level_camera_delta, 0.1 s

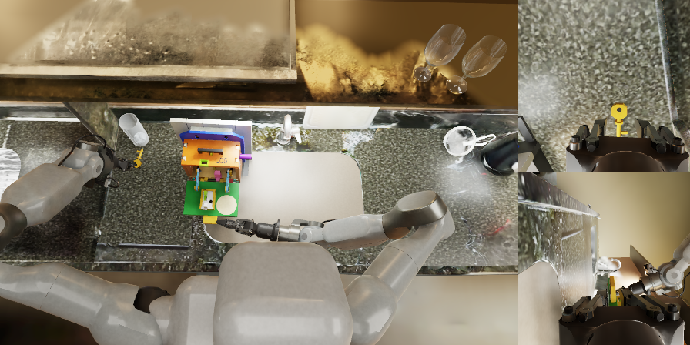R -109 1119 224, -98 1 18, -1 -100 -1, 20. L -436 1151 438, 10 94 32, -96 1 27, 43. Camera 1217, 1 94 33, 100 -1 0

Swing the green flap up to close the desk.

R495500501500500500499 L500500500
